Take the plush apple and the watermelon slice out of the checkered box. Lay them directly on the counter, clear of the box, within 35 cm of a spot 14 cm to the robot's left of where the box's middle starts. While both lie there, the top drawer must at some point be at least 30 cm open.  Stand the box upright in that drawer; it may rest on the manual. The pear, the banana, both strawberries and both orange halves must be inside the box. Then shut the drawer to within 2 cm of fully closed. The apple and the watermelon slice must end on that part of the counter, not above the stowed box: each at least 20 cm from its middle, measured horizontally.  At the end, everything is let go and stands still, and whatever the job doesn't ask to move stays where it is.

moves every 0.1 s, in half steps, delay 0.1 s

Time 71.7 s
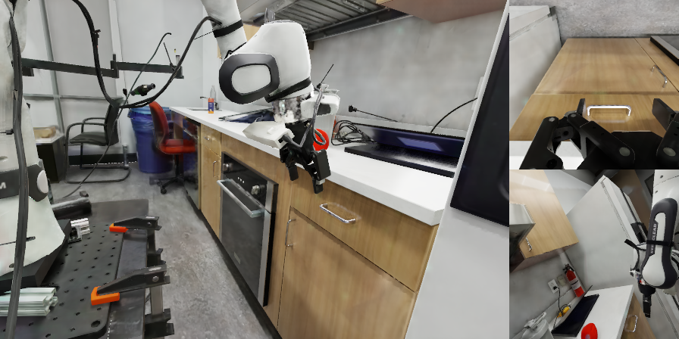C516 R535553392527595514455499589089e444412359

done
